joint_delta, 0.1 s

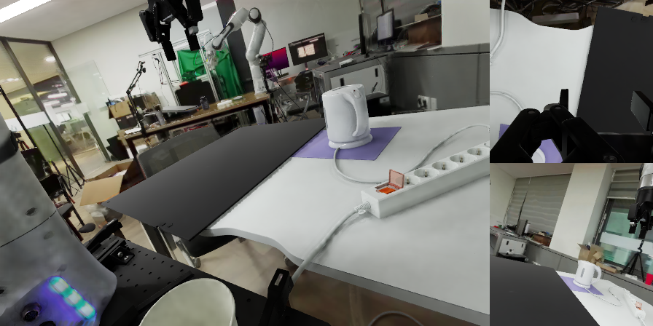R joints 0 -33 -3 -145 -1 110 -7, 362 -19 386, -3 0 -100, -8 100 0, 67. Camera -6 -427 315, 70 64 -33, 57 -77 -28

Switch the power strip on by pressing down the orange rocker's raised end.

R489528448480475562404459
